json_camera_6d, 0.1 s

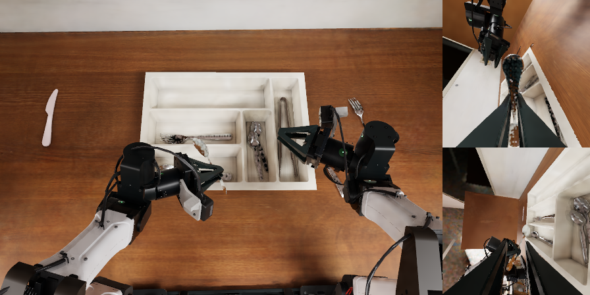R 135 -26 773, -90 -35 27, 16 30 94, 29. L -8 53 776, 90 -17 39, -10 80 59, 10. Camera 886, 1 -37 -93
{"right": {"position": [0.135, -0.026, 0.773], "rotation": [0.408, -0.887, 0.214, 0.164, 0.302, 0.939], "gripper": 0.029}, "left": {"position": [-0.008, 0.053, 0.776], "rotation": [0.417, 0.571, -0.707, -0.102, 0.802, 0.588], "gripper": 0.010}}

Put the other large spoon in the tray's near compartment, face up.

{"right": {"position": [0.211, -0.023, 0.805], "rotation": [0.474, -0.875, -0.095, 0.511, 0.186, 0.839], "gripper": 0.030}, "left": {"position": [-0.016, 0.030, 0.782], "rotation": [0.628, 0.336, -0.702, -0.099, 0.929, 0.357], "gripper": 0.000}}
